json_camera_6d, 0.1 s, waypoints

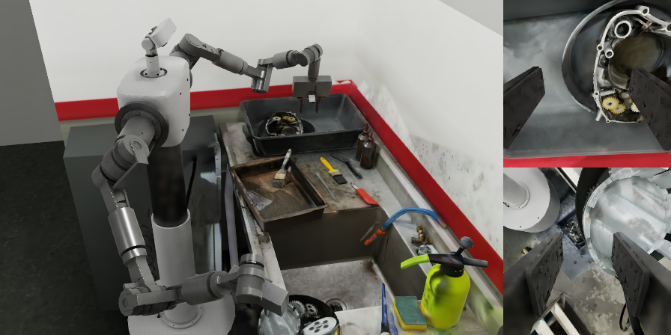R 26 403 1459, 8 57 82, 87 37 -34, 36. L 261 -266 2319, -2 68 73, -100 3 -5, 66. Camera 1305, 0 -83 -56
{"right": {"position": [0.026, 0.403, 1.459], "rotation": [0.495, -0.736, 0.463, 0.866, 0.370, -0.337], "gripper": 0.036}, "left": {"position": [0.261, -0.266, 2.319], "rotation": [0.060, 0.729, -0.682, -0.998, 0.033, -0.052], "gripper": 0.066}}

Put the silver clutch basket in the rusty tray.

{"right": {"position": [0.027, 0.416, 1.484], "rotation": [0.500, -0.732, 0.463, 0.863, 0.380, -0.332], "gripper": 0.034}, "left": {"position": [0.261, -0.266, 2.319], "rotation": [0.066, 0.726, -0.684, -0.998, 0.038, -0.056], "gripper": 0.066}}
